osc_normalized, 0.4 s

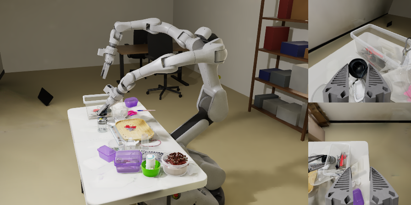R 592 -521 278, 35 0 -94, 0 -100 1, 71. L 662 -233 93, 45 -51 -74, -74 -67 1, 74. Camera 958 1691 856, -32 -88 -34, -94 34 0

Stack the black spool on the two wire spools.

[0.000, 0.000, 0.000, 0.000, 0.000, 0.000, -0.21, 0.019, -0.027, -0.018, -0.002, -0.003, -0.011, -0.14]
